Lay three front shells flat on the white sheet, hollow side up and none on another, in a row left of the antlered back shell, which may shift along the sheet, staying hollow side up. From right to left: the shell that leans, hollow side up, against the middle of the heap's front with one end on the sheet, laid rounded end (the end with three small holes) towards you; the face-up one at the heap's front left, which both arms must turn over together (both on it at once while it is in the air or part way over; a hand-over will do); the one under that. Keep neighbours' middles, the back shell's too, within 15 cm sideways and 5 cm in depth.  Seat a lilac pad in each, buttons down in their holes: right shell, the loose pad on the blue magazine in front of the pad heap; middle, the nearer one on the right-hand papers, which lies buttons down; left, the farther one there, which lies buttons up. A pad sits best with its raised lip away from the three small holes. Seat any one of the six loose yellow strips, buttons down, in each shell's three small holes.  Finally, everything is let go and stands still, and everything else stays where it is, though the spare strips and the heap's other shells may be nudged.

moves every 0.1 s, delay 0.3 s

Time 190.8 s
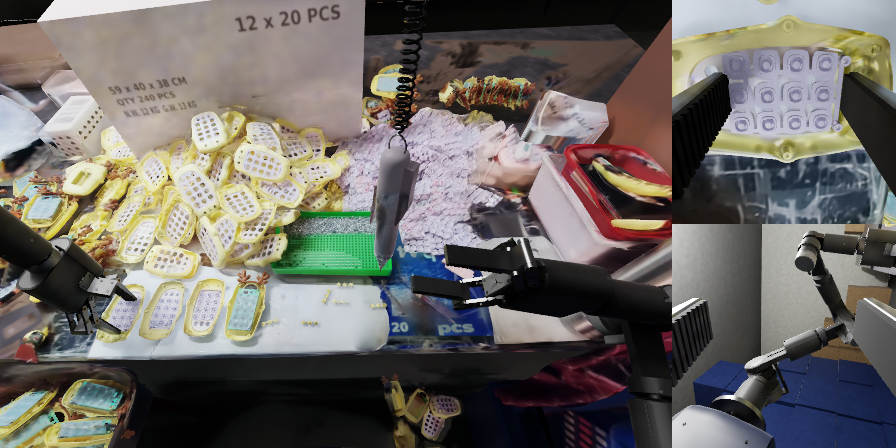C555 R521578290403475503475597505072e590619210 L391648301503600493497493400059e351593242

L500500499
L500499499
L500498500
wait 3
L500500500500500500516
L500500500500500500516
L500500500500500500512
hold
hold
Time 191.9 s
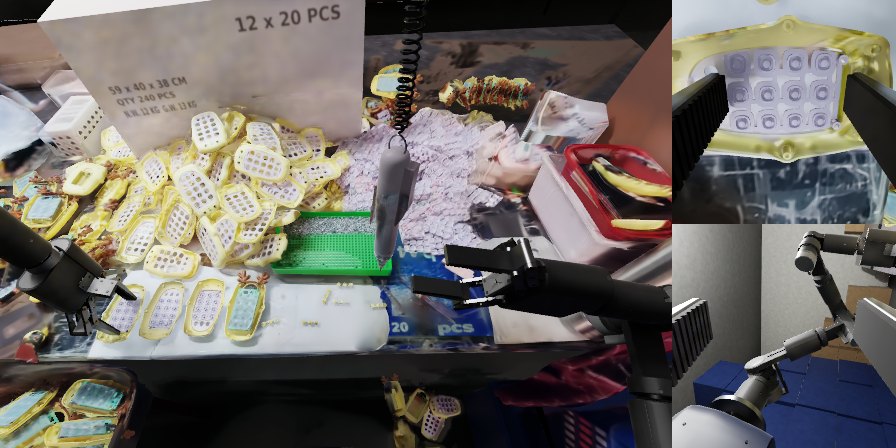C555 R521578290403475503475597505072e590619210 L391648301503600493497493400070e351594242

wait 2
L500488500
L500476500
L500484502
L500495502
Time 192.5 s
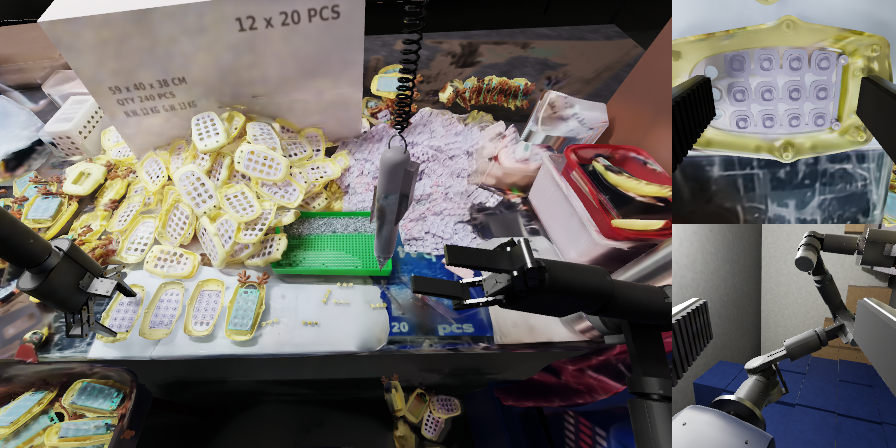C555 R521578290403475503475597505072e590619210 L390646300503600492497492400073e351593243

hold
hold
hold
L519485500500500500460
